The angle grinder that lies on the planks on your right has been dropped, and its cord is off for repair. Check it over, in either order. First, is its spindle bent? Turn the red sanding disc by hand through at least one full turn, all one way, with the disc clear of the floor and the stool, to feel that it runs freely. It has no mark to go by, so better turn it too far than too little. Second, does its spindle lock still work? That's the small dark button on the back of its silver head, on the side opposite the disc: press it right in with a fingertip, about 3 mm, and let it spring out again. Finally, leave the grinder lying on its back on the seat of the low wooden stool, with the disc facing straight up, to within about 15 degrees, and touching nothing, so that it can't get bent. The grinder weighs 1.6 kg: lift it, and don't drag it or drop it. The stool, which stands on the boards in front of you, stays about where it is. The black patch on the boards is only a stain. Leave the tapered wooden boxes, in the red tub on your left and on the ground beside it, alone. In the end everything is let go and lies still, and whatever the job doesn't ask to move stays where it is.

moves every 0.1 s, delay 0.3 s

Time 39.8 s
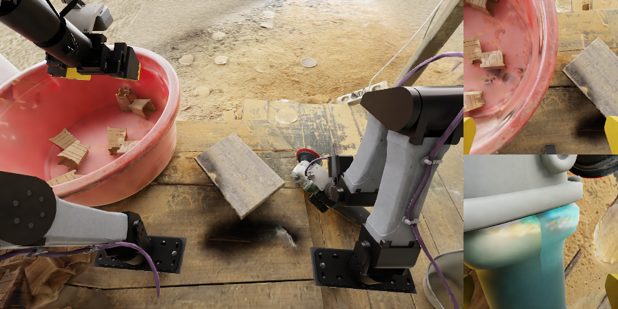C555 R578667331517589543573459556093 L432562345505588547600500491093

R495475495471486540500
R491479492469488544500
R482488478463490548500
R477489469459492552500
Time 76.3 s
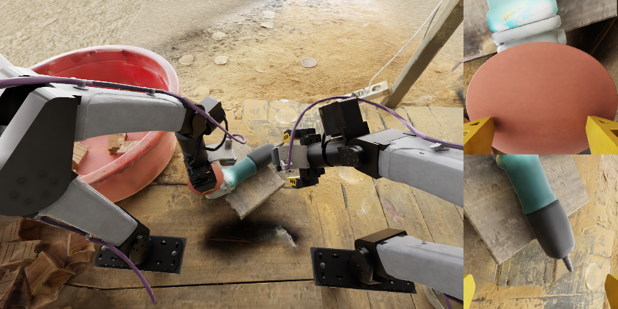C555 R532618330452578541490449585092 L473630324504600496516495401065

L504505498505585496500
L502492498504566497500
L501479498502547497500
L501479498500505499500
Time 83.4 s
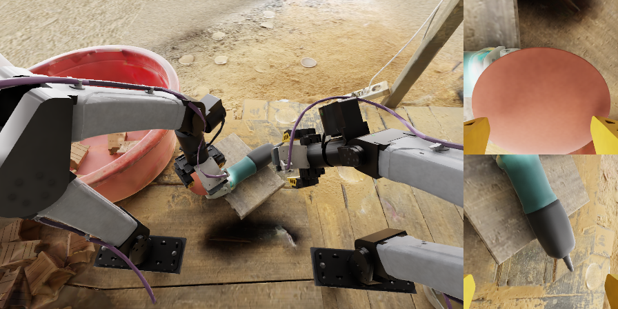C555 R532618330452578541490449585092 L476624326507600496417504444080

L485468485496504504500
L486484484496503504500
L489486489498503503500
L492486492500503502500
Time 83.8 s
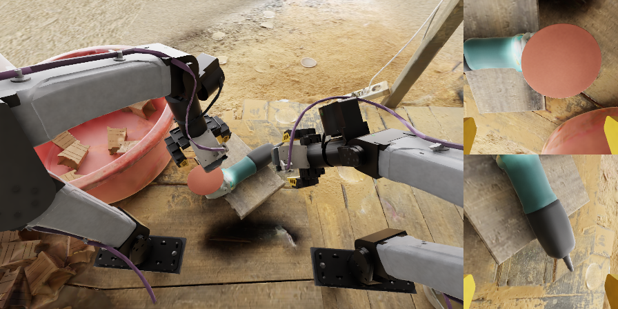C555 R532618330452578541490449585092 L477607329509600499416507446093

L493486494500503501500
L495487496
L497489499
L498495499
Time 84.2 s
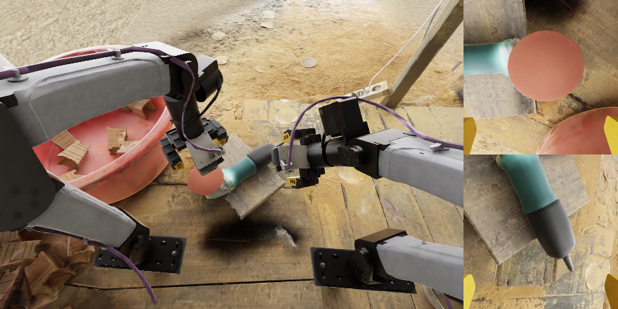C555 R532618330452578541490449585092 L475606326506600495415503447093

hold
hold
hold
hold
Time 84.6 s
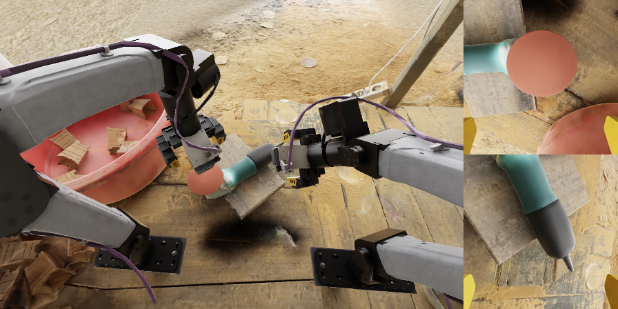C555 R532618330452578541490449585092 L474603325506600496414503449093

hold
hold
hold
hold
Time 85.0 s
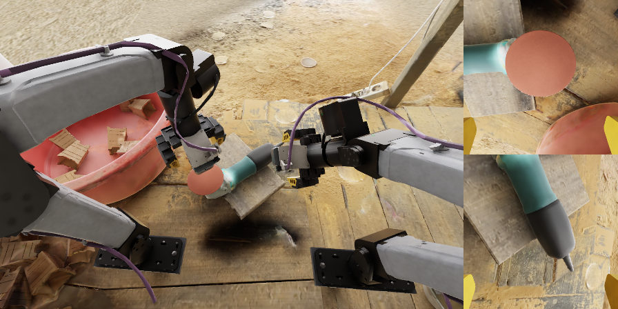C555 R532618330452578541490449585092 L474603325506600496414503449093

hold
hold
hold
hold
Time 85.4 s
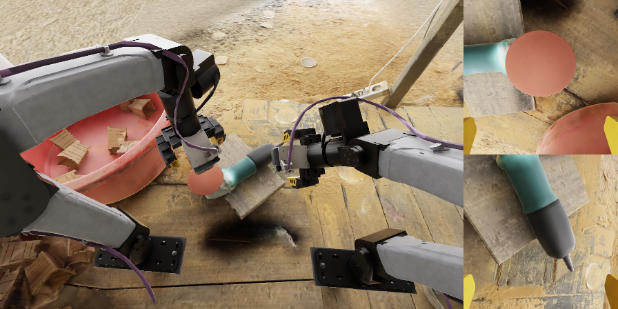C555 R532618330452578541490449585092 L474603325506600496414503449093

hold
hold
hold
hold
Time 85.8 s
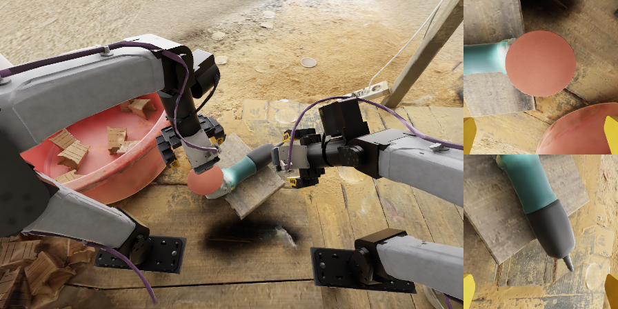C555 R532618330452578541490449585092 L474603325506600496414503449093

done
